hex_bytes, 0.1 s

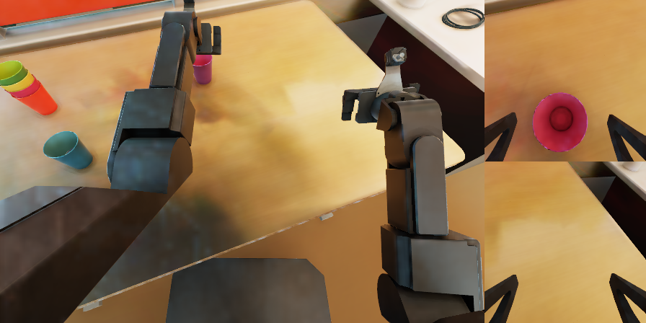R 299 374 385, 9 54 84, 99 -14 -2, 99. L -127 383 598, 1 70 71, 100 -1 -1, 98. Base. Camera 508, 0 87 49, 100 0 0

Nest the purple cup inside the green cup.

8008008008008008000287BF80C8597FD80080800E800800800
